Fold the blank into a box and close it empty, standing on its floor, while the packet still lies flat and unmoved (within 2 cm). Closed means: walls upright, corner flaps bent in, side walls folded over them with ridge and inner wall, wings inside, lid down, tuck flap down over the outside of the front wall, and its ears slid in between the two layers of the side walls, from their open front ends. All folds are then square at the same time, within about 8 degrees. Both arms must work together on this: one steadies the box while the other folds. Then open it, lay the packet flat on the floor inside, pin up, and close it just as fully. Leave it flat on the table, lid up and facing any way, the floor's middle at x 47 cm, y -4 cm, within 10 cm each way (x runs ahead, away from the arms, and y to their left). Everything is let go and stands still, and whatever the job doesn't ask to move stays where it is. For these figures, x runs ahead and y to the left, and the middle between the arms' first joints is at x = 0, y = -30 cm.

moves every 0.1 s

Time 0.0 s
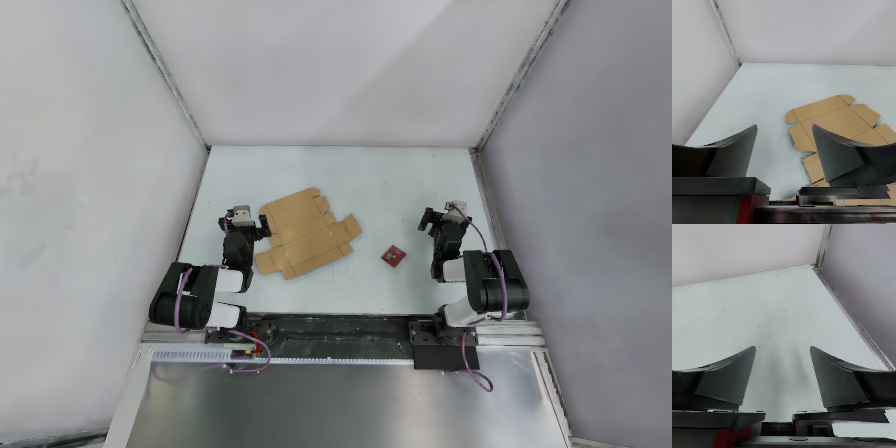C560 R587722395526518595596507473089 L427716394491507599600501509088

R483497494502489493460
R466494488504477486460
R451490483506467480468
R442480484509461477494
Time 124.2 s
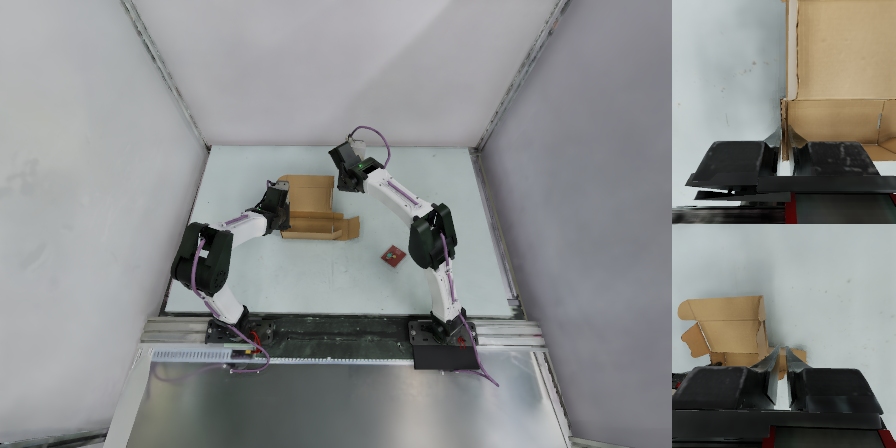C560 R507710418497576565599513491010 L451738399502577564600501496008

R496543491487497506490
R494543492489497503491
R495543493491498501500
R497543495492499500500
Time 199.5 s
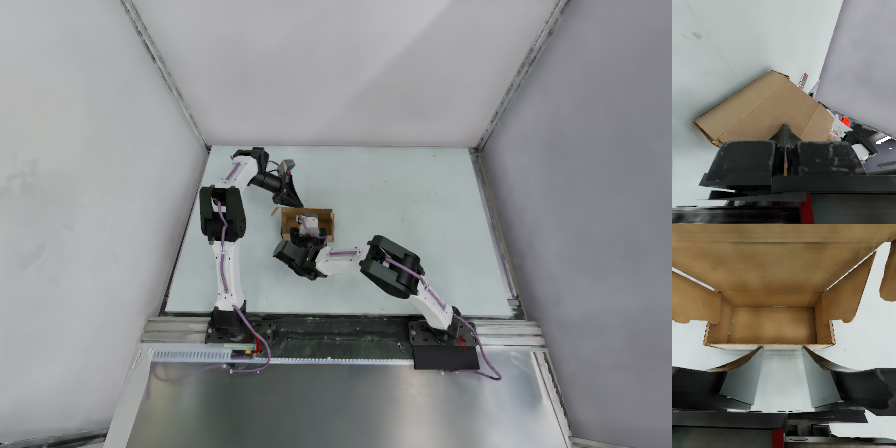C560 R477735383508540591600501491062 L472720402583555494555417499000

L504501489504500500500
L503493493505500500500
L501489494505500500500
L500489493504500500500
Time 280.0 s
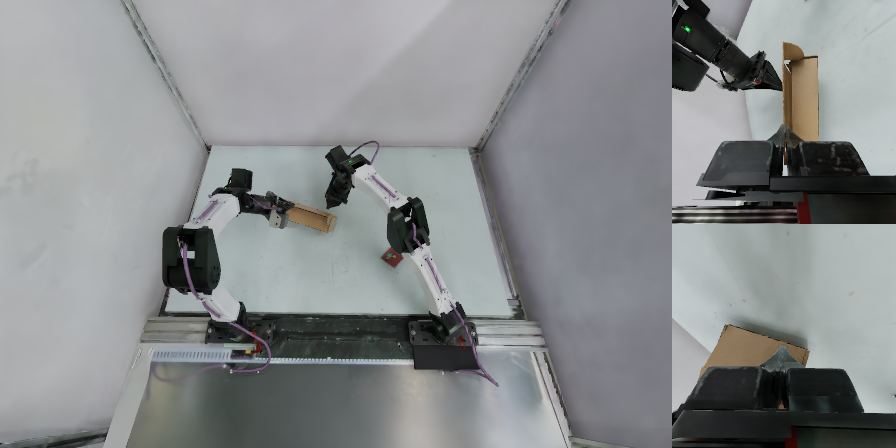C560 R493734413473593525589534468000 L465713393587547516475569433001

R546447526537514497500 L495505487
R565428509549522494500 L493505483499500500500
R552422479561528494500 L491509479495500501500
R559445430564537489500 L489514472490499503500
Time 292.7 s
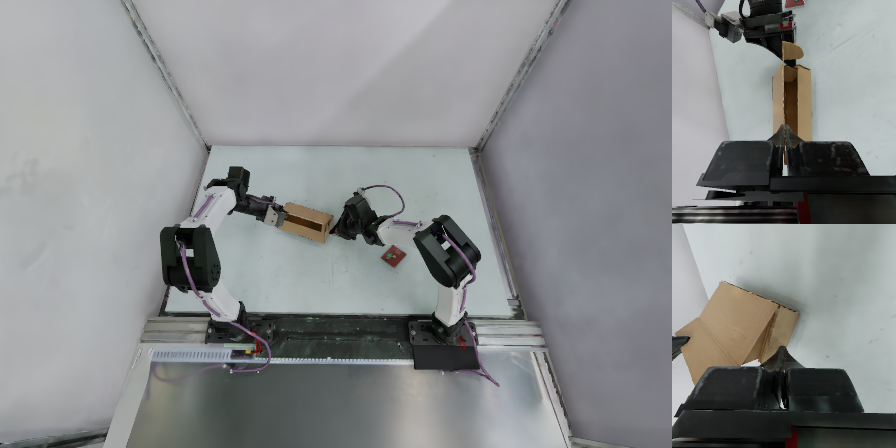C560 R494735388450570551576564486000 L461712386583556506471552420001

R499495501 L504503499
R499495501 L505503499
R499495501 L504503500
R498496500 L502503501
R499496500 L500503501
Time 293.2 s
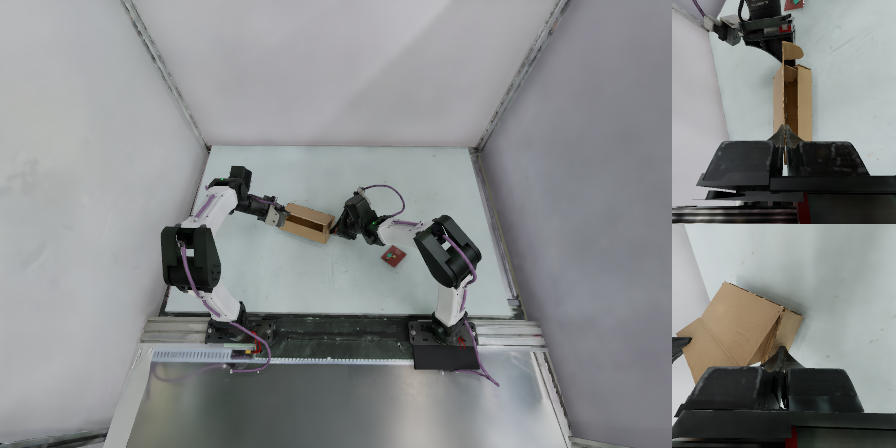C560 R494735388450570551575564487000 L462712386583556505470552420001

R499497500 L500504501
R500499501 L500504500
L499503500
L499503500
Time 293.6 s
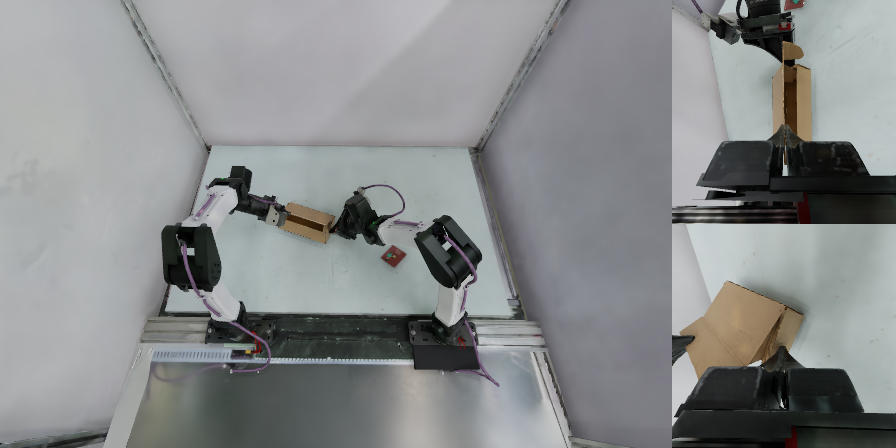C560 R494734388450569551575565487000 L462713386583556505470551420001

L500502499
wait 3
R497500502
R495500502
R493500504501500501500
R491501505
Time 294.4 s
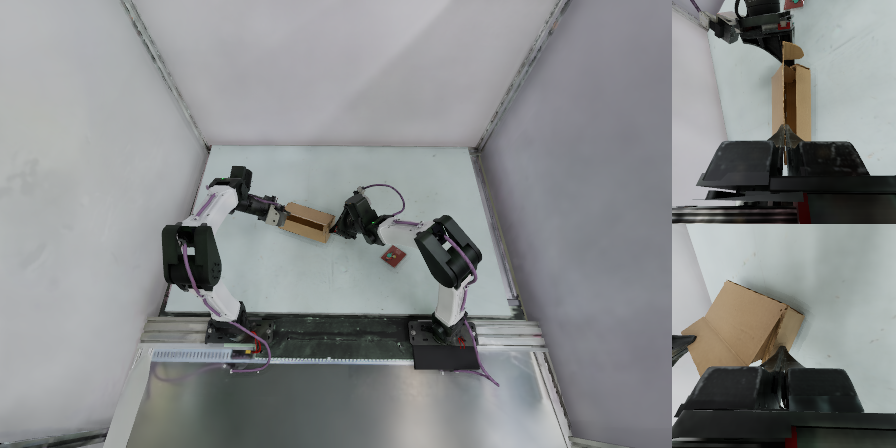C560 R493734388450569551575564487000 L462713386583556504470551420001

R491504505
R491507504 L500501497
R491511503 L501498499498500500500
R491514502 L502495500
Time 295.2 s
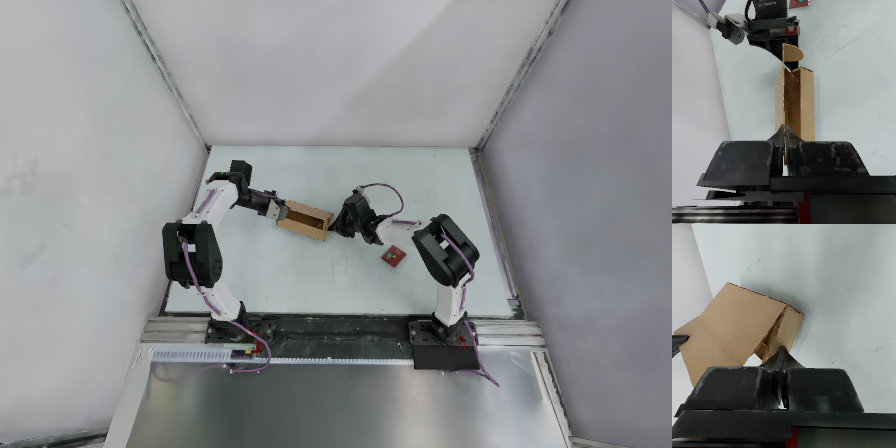C560 R492734390449567554574566488000 L463710390582556505470551419001

R494514497 L507488511
R494515497 L507490510
R494515496 L507491509
R494516496 L508491510
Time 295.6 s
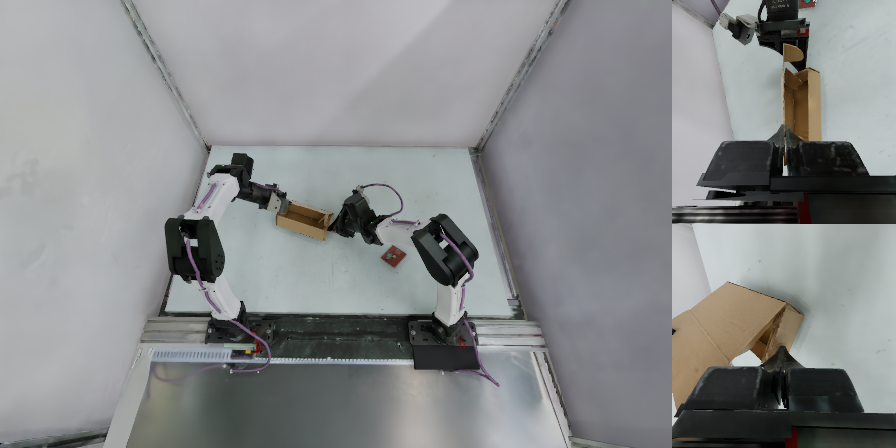C560 R492734391449567554574566488000 L463707393582556505470550419001

R495514496 L508492509
R497508497 L507494507500501500500
R498501499 L507495507
R499498501 L507495508
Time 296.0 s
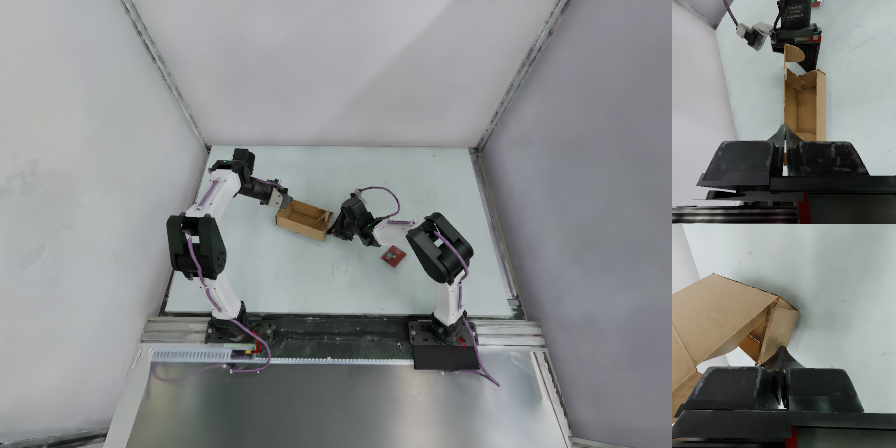C560 R491738389450569552575565487000 L465705396583556505470551419001

R499498501 L507496507500501500500
R499498501 L506497506
R499498501 L505498504
L505498503
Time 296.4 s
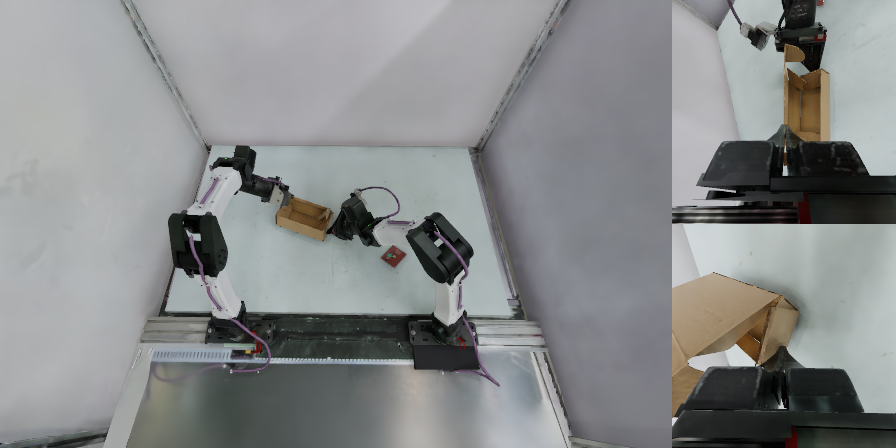C560 R491738390449569552575565487000 L465705398583556505470551420001

L504499502
L504499500
L504499500
L504499500
L504499500
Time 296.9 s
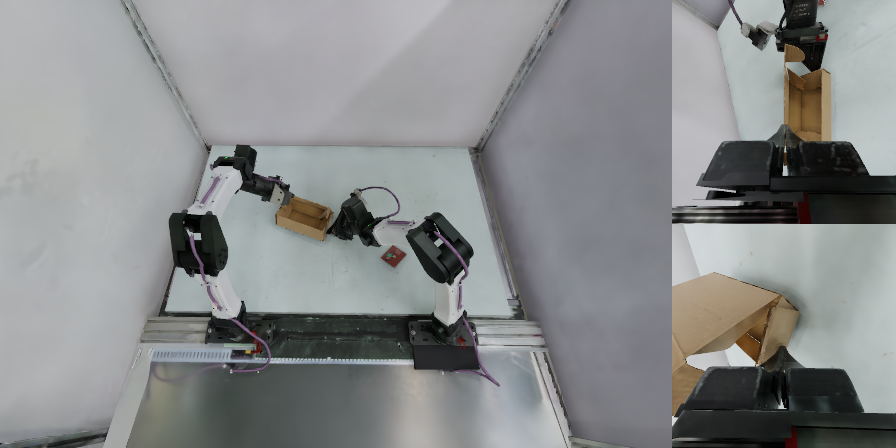C560 R491738390449569552575565487000 L466704398582556505470552420001

L503500499
L502500498
L502500498
L502500498
L502500498
L501501498
L501501498
L501501498
L501501498
L501501498
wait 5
R507499497 L501500501501500499500
R514499494 L501499502502500499500
R539503491500508493500 L501500503504500498500
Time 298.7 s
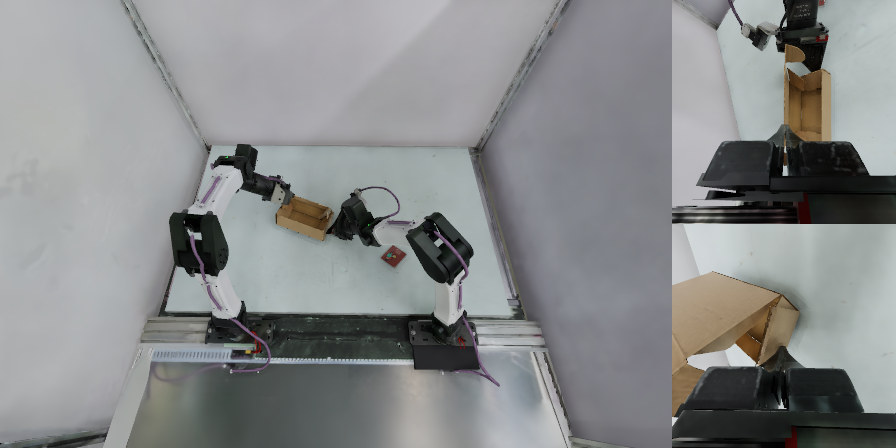C560 R491738389449569552575565487000 L466704398582557505470551419001

R564506488500517485500 L501502503506501498500
R571487470512528469500 L499504501509501497500
R571470457524537455500 L493504503513499498500
R535463447533533448500 L488502504516498500500
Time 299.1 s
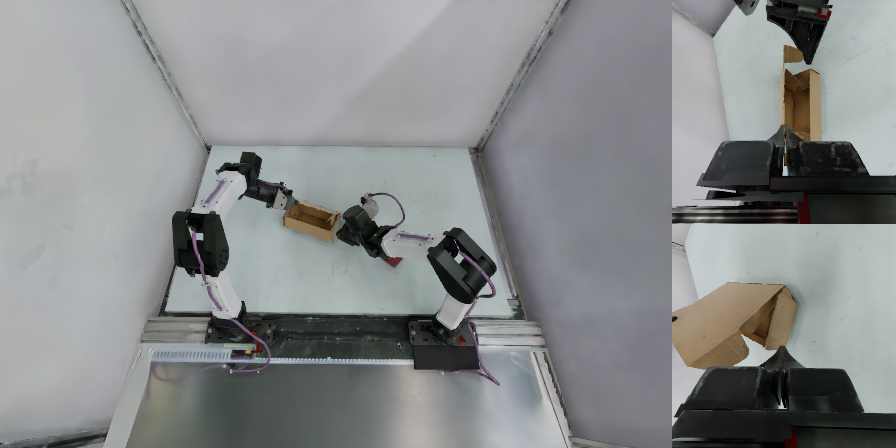C560 R500730384468568566580557481000 L469709394585553500470548418001

R505465444537527445500 L485497504518498500500
R482486474533524449500 L485491506517498500500
R467498500531521453500 L484490507516497501500
R486510517522516463500 L485489511515498502500
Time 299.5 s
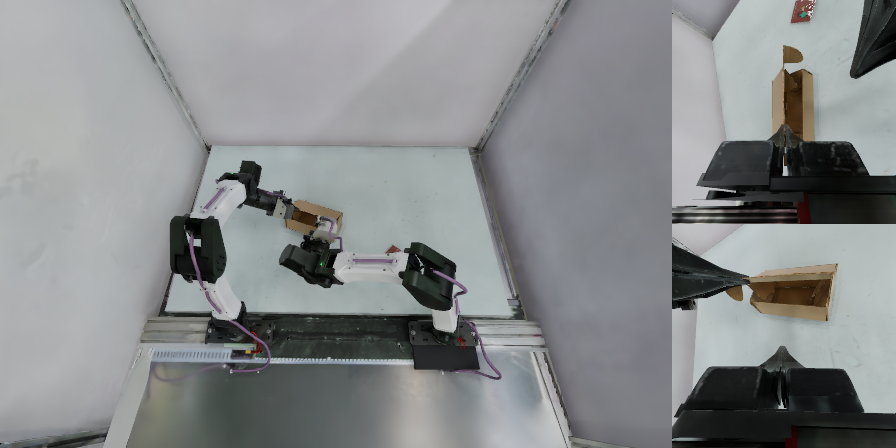C560 R474718367495548588592535486000 L469712389586551500471550418001

R514515525514512471500 L486488513515498502500
R536508526509510476500 L486486515515498502500
R531500527507509481500 L486486515515498502500
R527504521505507482500 L485487515514498502500
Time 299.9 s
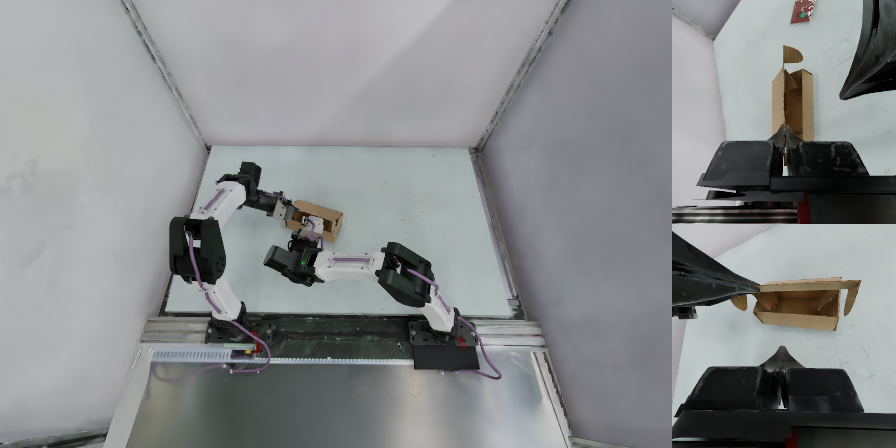C560 R471718373504541591594530482000 L469712389586551501471551419001

R530512513503506481500 L485487515514498503500
R534515508502505481500 L487488513513498503500
R533512507502505482500 L491492510510498503500
R533511507502505482500 L494498506505499503500
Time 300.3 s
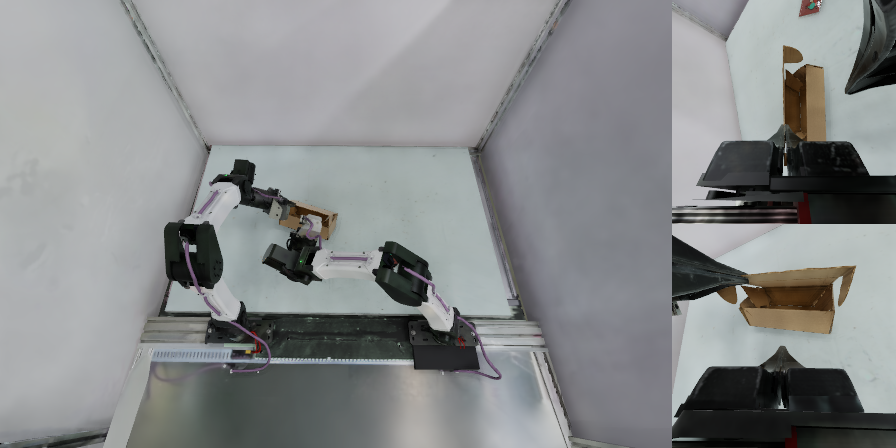C560 R471719374505540591594529482000 L467708392586550508472560425001

R533511506502505482500 L496503504502499503500
R531512506502504484500 L497506502
R525511503501503487500 L498505501
R517509500500502490500 L499505500
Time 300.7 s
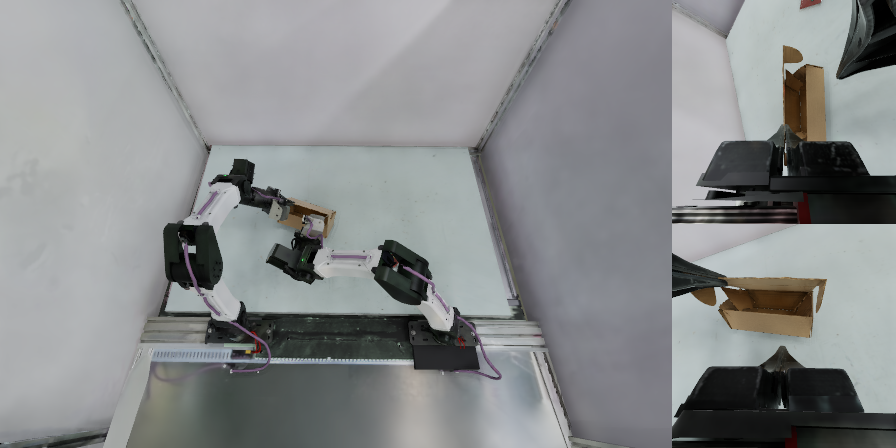C560 R478721376513538592596518479000 L466708393585552510471561426001

R508504499500501495500 L500504499
R503502498 L500503499
L500503499
R498499499 L501503499
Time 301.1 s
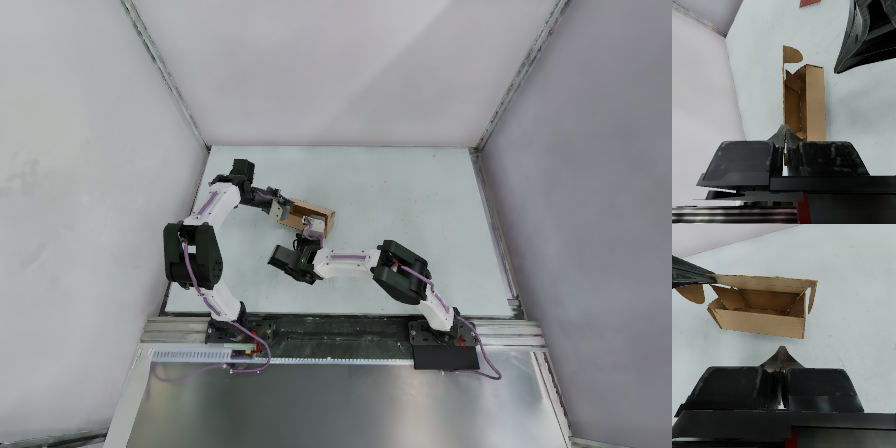C560 R480721376515537592597514478000 L466709393585553510471561426001

R498499499 L501503499
R498499499 L500502499
R498499499 L500502499
R498499499 L500502499
R498499500 L500502500
R498499500
R498498500
R498498500
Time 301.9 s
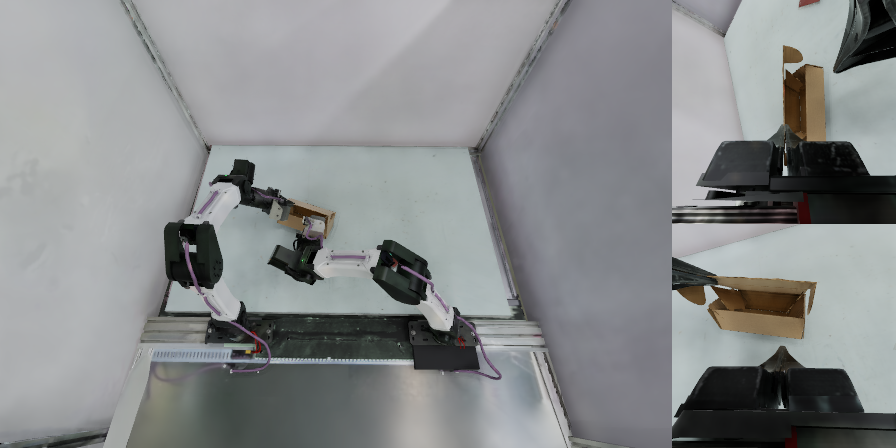C560 R480722376515537592597514478000 L466710393584553509471560426001

R498498500
R498498500
R499499500
hold
R494484510507500506500 L500500494489500503500
R489470519514500511500 L500502489478499506500
R494471529515500511500 L502495502480500507500
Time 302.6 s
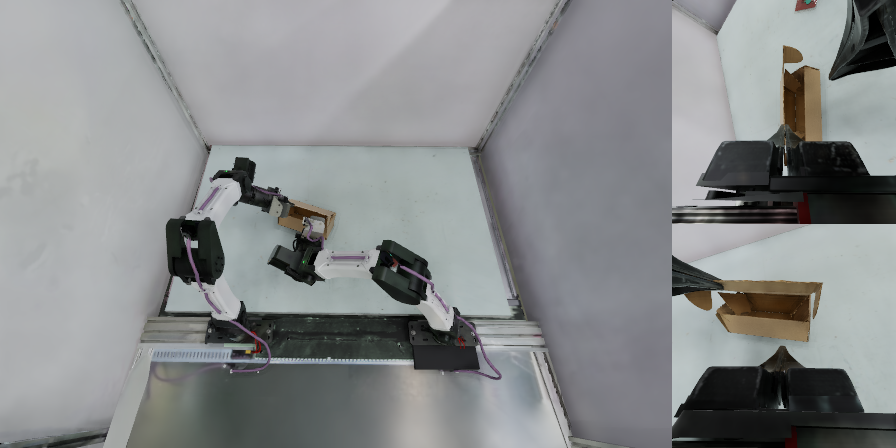C560 R478722377513534593596519480000 L465710393584555504470552420001

R501471537514501509500 L504490513485500507500
R509476541510502507500 L504491510492500505500
R512483541507503504500 L505494501495501504500
R509492528504502503500 L504497493496501503500
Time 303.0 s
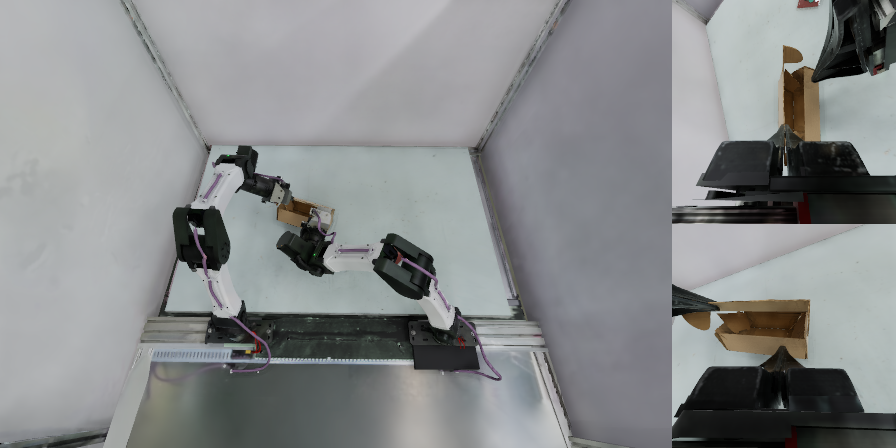C560 R482719388514526595594525479000 L465708397582557500469543415001

R504499516 L504497494498501502500
R500509505499498501500 L505495499
R498516501497498500500 L505494502
R496519498496497500500 L506494505
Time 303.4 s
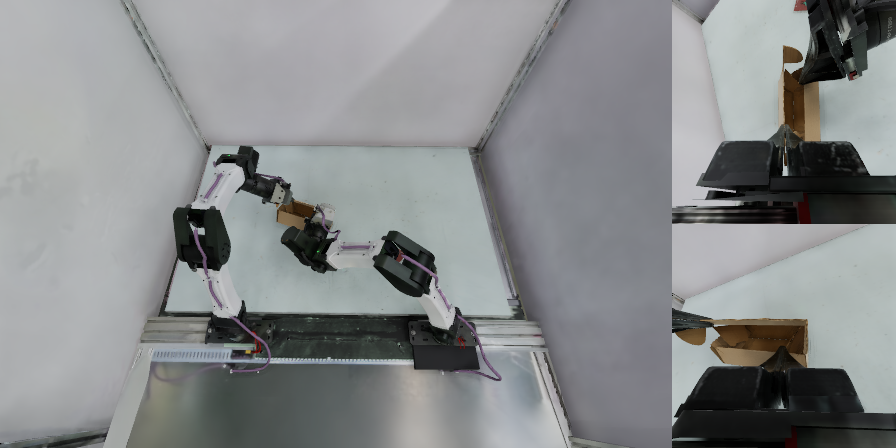C560 R483720391515526595594527478000 L465708396581558499469542415001

R495525496495497500500 L505495508
R495529495495497500500 L506497508
R495533495495497500500 L506498508
R496531495496498499500 L505498505
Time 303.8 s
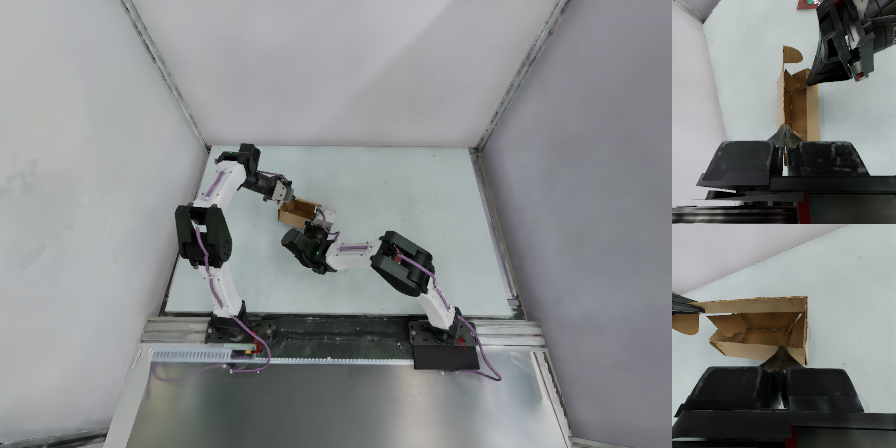C560 R483723390514528595594527478000 L466708398581558499469542415001

R496527496497498499500 L504497504
R496522497497498499500 L504497502
R497519497498498499500 L504497502
R497516497498498499500 L503497502
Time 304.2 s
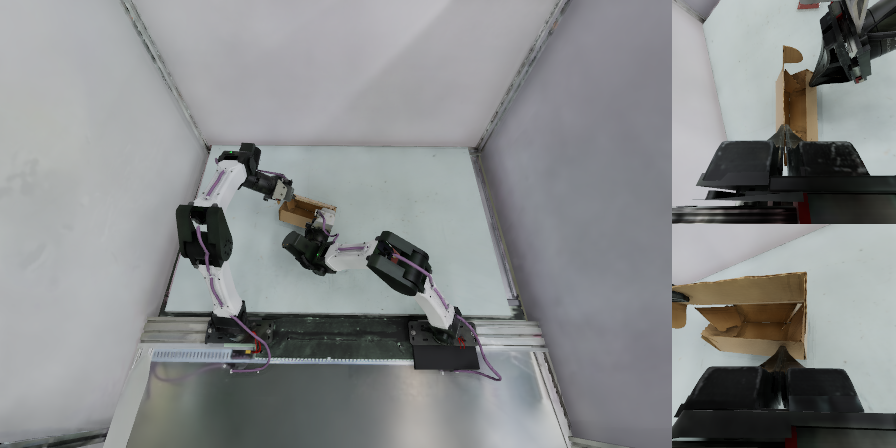C560 R483727390515529595594526477000 L466708399581558499469542415001

R497514497498498500500 L503497502
R496513498498498499500 L503497502
R496512498498498499500 L502499501
R496512498498498499500
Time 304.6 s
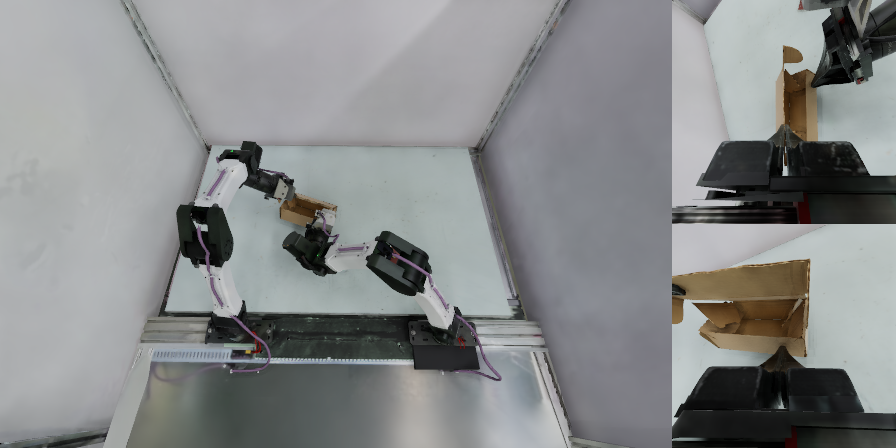C560 R484728390515529595594526478000 L467707399581559499468542415001

R496512498498498499500
R496510498
R497506498
R497502498
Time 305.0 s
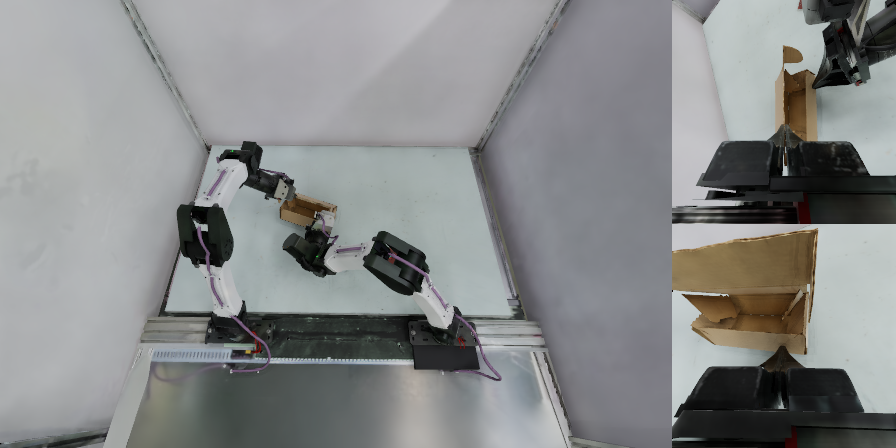C560 R483731390514530594594524478000 L467707399581559499468542415001

R498499499
R499498499
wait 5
R497489495500500504500 L500499498500501498500
R494480490500500508500 L501498497499502496500
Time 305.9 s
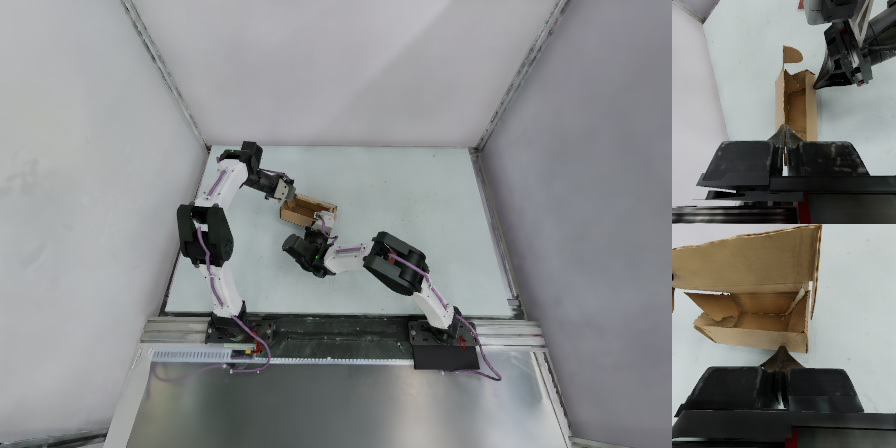C560 R482732389513531594594525479000 L467707399581559499468542415001

R490466493501500512500 L500498498499502496500
R487452498502499514500 L500499500499502495500
R489449504503499514500 L500497501499502495500
R490451515504499513500 L500496501500502496500
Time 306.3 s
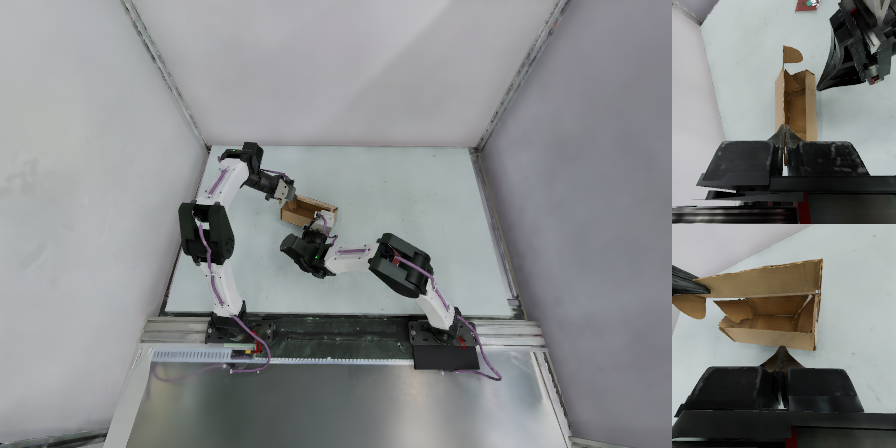C560 R480727387510531594593532480000 L467708399581558496467541415001

R492459524504499512500 L501495500500501496500
R496470532503500510500 L500495499501501496500
R502476539503501508500 L500495499501501496500
R504483534503502506500 L500495499501501496500
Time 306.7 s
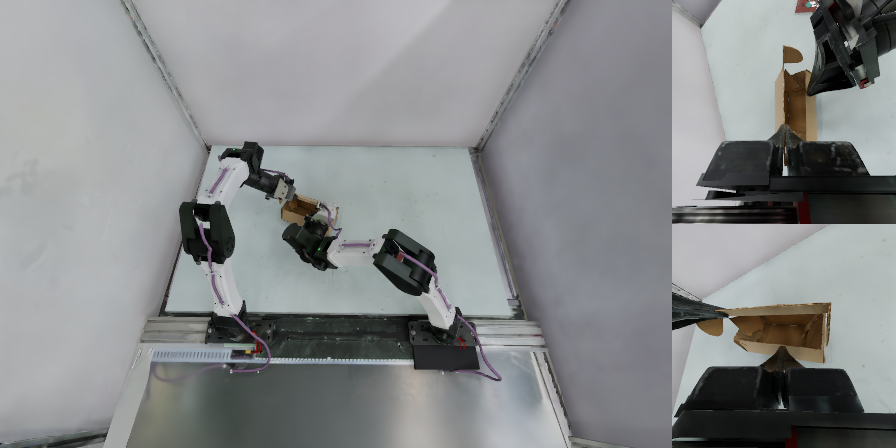C560 R480721394507530595590540480000 L468708399582558495466541415001

R503492524503502505500 L500496499500500497500
R498502513502501503500 L499497499
R497509508 L500498500
R497517502
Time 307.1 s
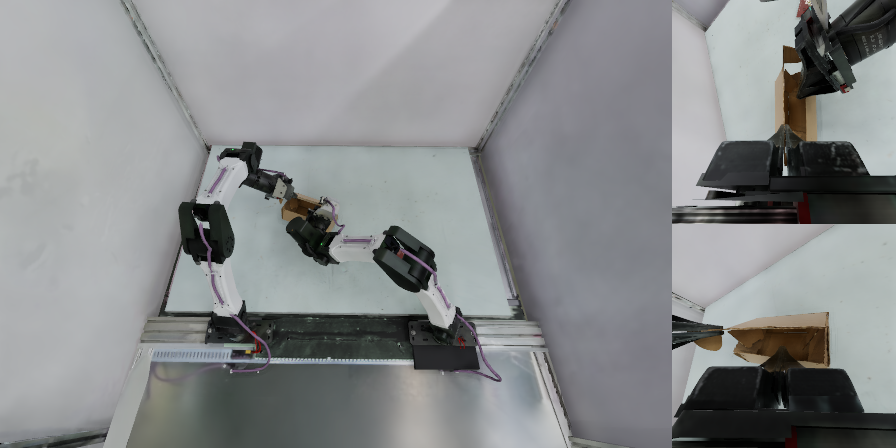C560 R480721398508529595588543479000 L468707399583556495467542415001

R498519499
R499514499
R499515496
R498515495
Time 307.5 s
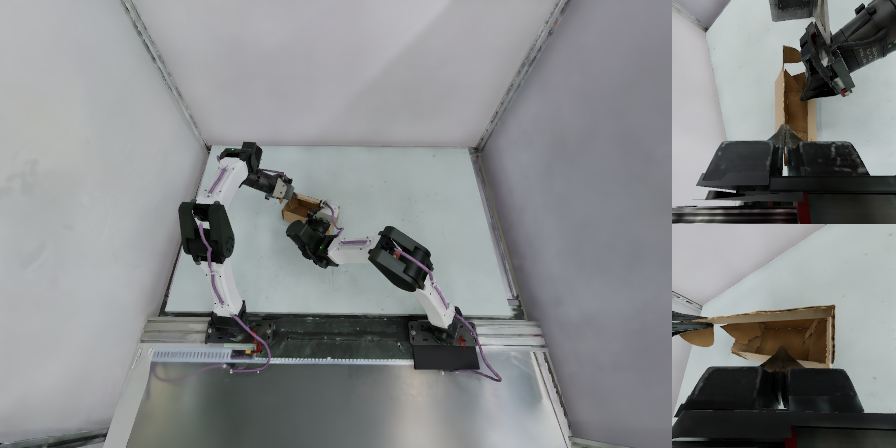C560 R480725397508529595588543480000 L468707399583555495467542415001

R499516495
R500514496
R502512497
R503510498
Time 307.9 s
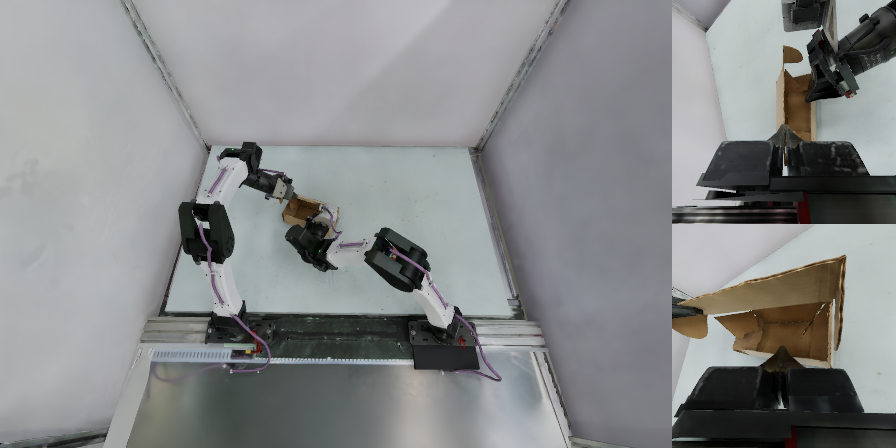C560 R479728396507530595588543481000 L468707399583555495467542415001

R503510498500502499500
R503510498
R503510498 L500500500
R504510498
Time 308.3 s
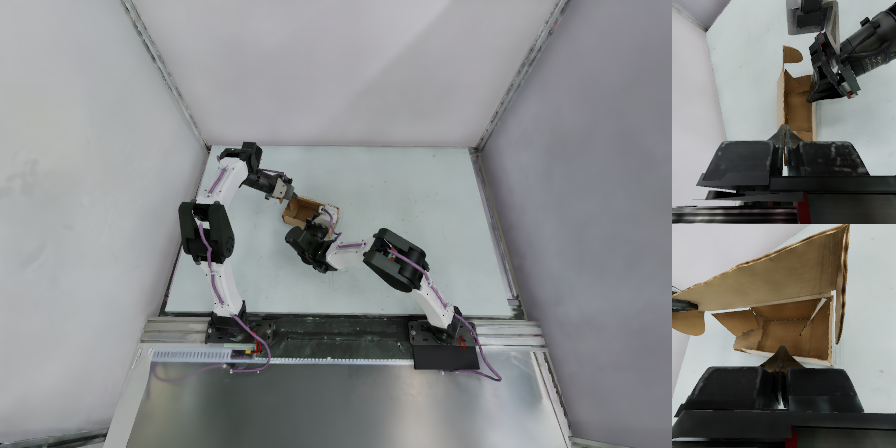C560 R478730395506530595588543481000 L468707399583555495467542415001

R504509499
R504509499
R504509499
R504509499
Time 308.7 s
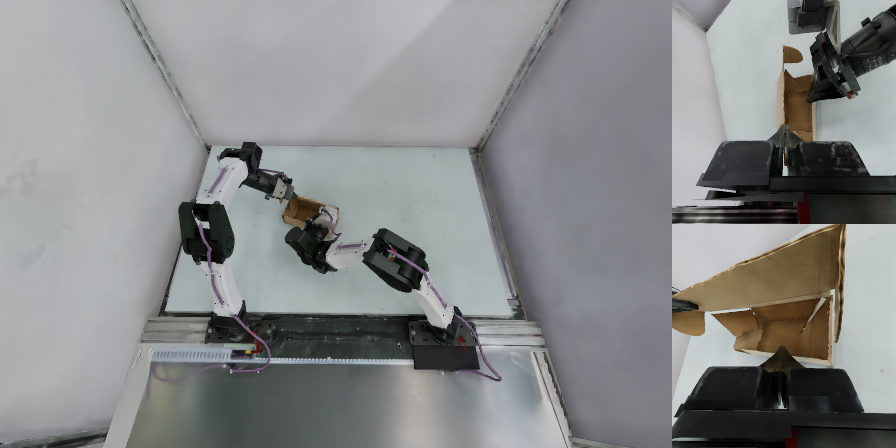C560 R478730395507529595588544480000 L468707399583555495467542415001

R504509499
R504509499
R504509499499500497500
R504509499498499497500
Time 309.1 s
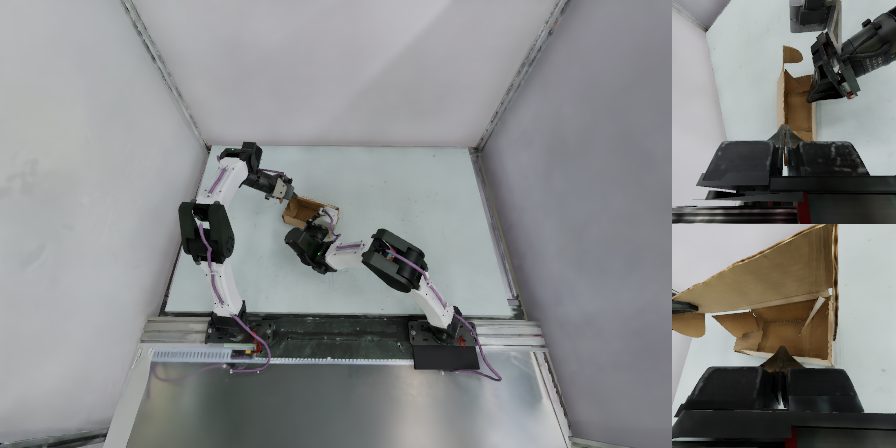C560 R478730395508528596587545480000 L468707399583555495467542415001

R503508498498499497500
R503508498498499497500
R503508498498499496500
R503508498498499496500 L501498502499500500500
R503508498498499496500 L502496503497500500500
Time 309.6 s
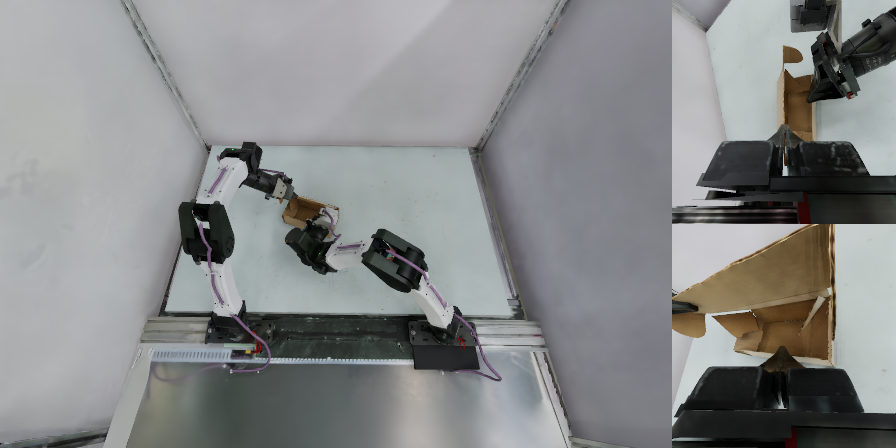C560 R478730395508528596587545480000 L468707399583555495468542415001

R503507498498499496500 L504492509
R503507498498499497500 L505491514497499500500
R503507499498499497500 L507494519496499500500
R502506499498499497500 L508498522496500501500
